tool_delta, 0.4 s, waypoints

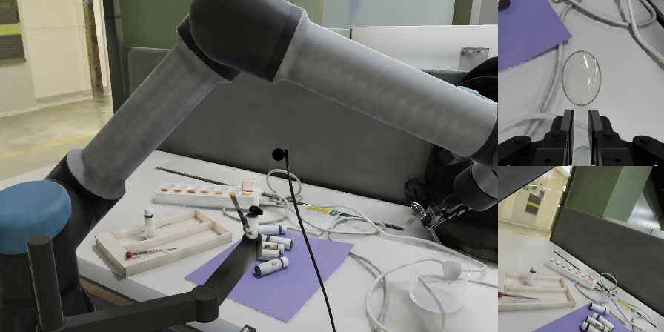R 360 404 843, -31 76 57, 87 -2 50, 11. Camera 566, 0 33 94, 100 0 0

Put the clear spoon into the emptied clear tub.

R457494507497503507489
